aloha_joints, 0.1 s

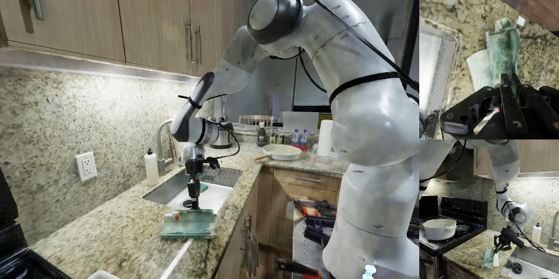R joints -35 31 18 -120 16 127 -49, 469 -71 84, -25 45 -86, -26 82 50, 9. Camera 164 437 488, 41 -88 -24, -91 -42 -2
[-0.610, 0.542, 0.308, -2.102, 0.283, 2.219, -0.859, 0.10]

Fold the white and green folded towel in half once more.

[-0.635, 0.597, 0.314, -2.035, 0.293, 2.158, -0.914, 0.00]
